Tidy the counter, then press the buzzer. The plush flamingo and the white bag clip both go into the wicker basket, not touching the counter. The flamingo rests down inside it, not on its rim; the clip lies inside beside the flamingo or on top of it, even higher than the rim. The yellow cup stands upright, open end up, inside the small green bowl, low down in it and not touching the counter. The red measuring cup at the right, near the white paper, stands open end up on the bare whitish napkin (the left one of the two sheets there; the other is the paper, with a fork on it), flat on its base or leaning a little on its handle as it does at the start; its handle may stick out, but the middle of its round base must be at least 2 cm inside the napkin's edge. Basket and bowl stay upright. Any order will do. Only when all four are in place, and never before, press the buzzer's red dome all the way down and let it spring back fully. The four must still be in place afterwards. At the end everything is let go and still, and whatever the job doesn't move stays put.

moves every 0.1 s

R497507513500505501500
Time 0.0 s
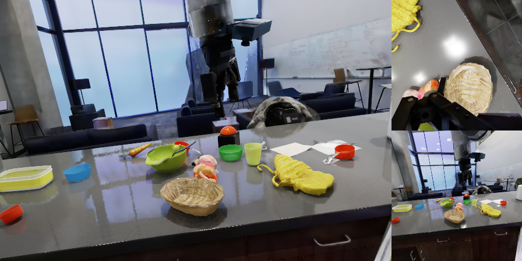C515 R518528381514598516450521416084e612464309

R494514526500510503500
R492519535500513504500
R490524542500516504500
R489526544500517504500
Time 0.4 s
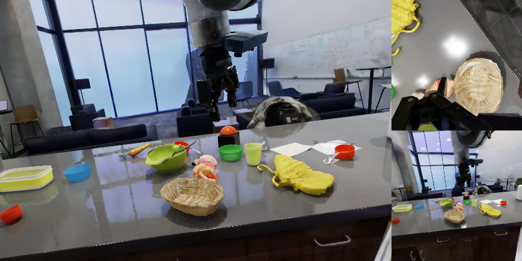C515 R517532388513598514442519421084e608463312

R489524542501517504500
R488522543501517504500
R488520544501517504500
R488518544501516504500
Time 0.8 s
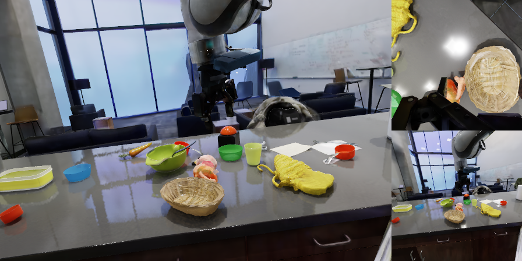C515 R514541400511599511428515433084e601461319

R488518546501517504500
R487519547501517504500
R487518545501517503500
R487519546501517503500
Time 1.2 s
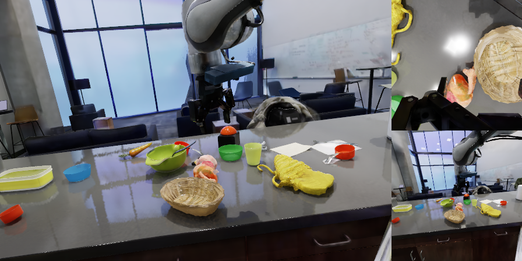C515 R511547412508599509417512445084e594460327

R486520547501517503500
R487519546501517503500
R487519548500517502500
R487520549500517502500
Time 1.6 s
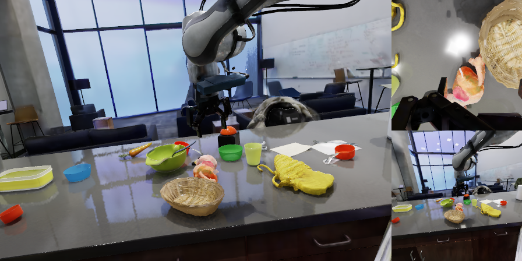C515 R509553422507600507410509457084e589460335

R487519548500517502500
R487520548501517502500
R487521549501518502500
R487520547501517502500
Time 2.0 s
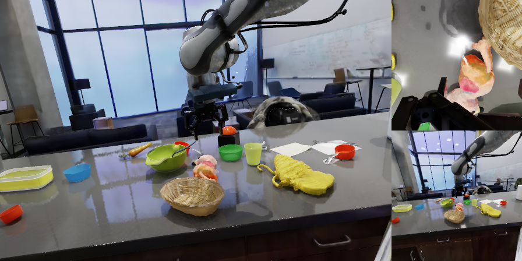C515 R506561435505600504404506474084e581463346

R488522547500517502500
R487523548500517502500
R488523546500517502500
R487525545500517503500
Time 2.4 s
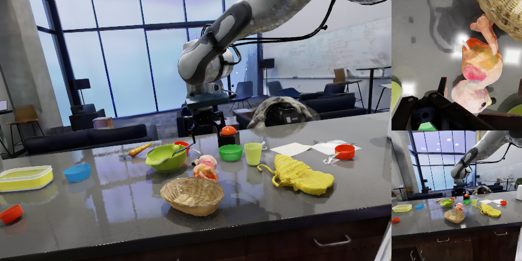C515 R503568447504600503401504489084e576467356

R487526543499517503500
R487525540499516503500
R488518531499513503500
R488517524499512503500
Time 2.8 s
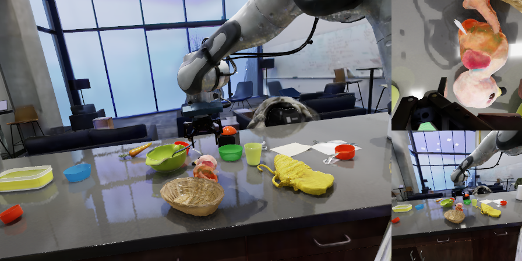C515 R502576456503600502400503503084e571472365

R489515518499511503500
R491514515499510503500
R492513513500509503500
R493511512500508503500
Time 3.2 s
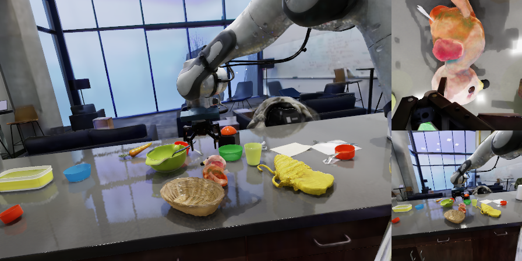C515 R500581460502600501401502510084e569476369

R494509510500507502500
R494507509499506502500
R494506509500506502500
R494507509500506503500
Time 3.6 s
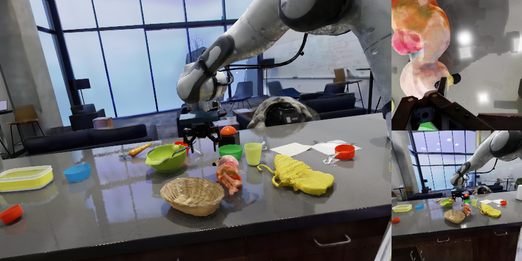C515 R500583461502600500401502513084e568477371

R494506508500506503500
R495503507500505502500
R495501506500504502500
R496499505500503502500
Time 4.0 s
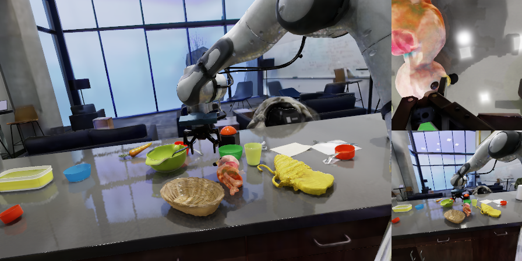C515 R500585462502600500401502516084e567478372

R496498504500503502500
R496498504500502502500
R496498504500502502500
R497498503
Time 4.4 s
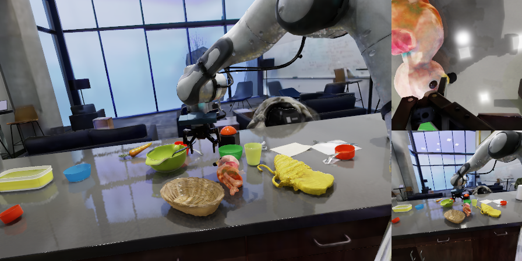C515 R499585463501600500401501517084e567478372

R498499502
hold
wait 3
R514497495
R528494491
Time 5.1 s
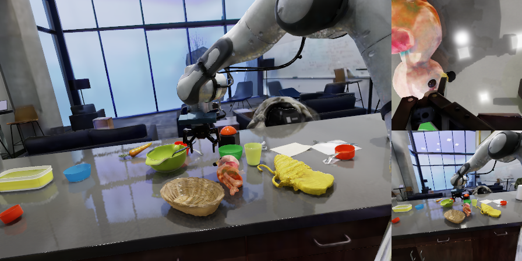C515 R499585464500600500402500519084e568478372

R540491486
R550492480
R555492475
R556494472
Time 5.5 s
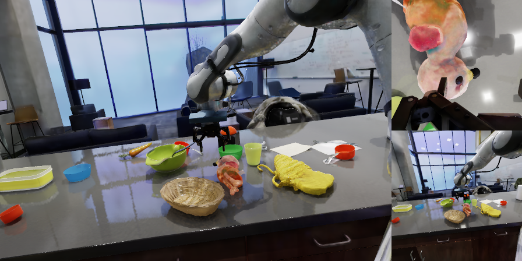C515 R511584462501600500402501521084e572474369

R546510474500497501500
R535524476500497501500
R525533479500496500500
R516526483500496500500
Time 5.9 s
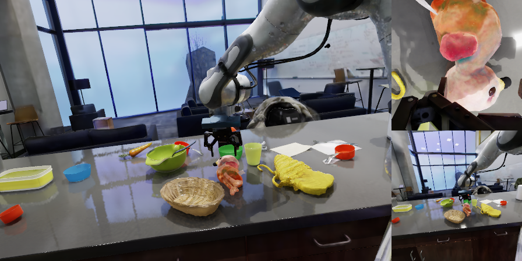C515 R520590458500600500402500521084e575472366

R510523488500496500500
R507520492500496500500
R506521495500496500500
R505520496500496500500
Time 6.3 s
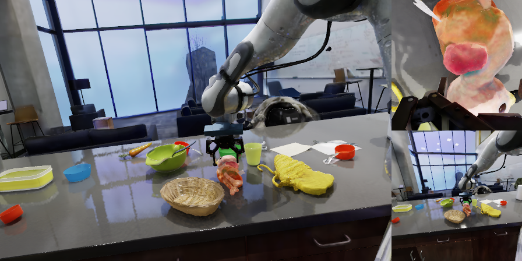C515 R521596457500600500402500521084e575472367

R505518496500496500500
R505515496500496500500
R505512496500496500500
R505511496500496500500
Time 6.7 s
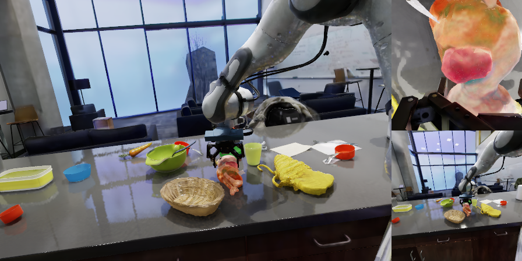C515 R521601457500600500402500521084e574474369

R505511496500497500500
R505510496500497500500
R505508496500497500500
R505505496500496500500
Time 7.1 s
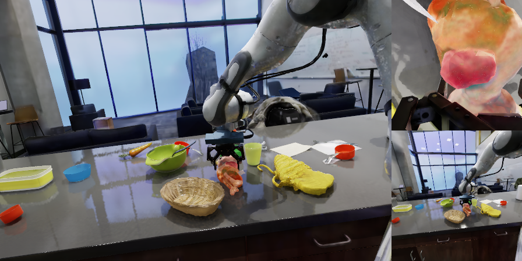C515 R521603457500600500402500521084e573475370

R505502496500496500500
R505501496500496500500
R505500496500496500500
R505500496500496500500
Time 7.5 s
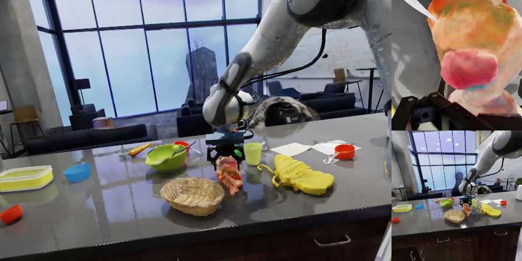C515 R521604457500600500402500520084e573475370

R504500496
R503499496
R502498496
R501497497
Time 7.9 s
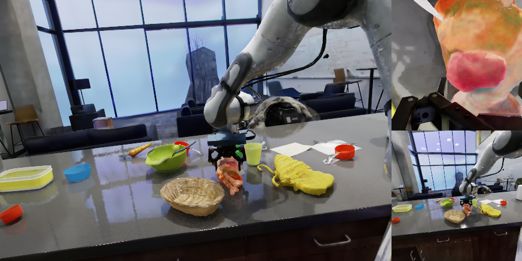C515 R522605456500600500402500518084e573475370

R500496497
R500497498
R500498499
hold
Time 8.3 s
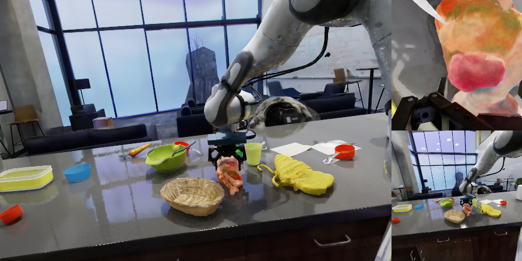C515 R522604456500600500402500518084e574474369

hold
hold
hold
R500501500500501500460
R499501500500501500460
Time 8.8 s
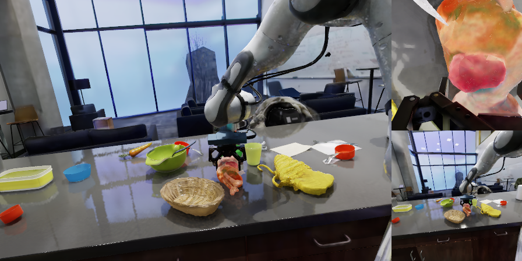C515 R523604456500600500402500518077e574474369

R499501500500501500460
R499500501500501500460
R499500501500501500460
R499500501500501500460
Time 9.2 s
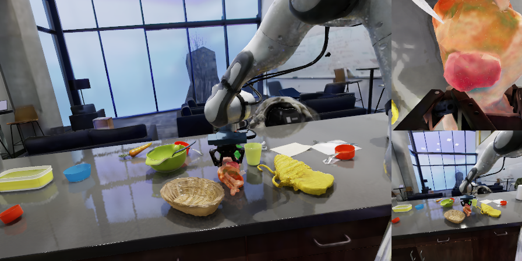C515 R523604456500600500402500518041e574474369

R499500501500501500460
R499501501500501500464
R500501501500501500467
R500501501500500500468
